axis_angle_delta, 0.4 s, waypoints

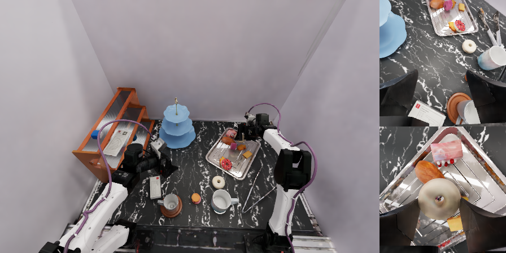R 539 -266 91, 59 35 -73, 27 -94 -22, 65. L 284 143 205, 58 -74 -34, -73 -66 19, 90. Camera -77 50 847, 68 1 -74, 4 -100 2

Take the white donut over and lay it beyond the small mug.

right position: -7.2 11.0 9.0; rotation: 0.99 0.06 -0.10 32.7; gripper: 2.4
left position: 1.6 -6.4 4.8; rotation: -0.69 -0.56 -0.46 29.0; gripper: 9.1
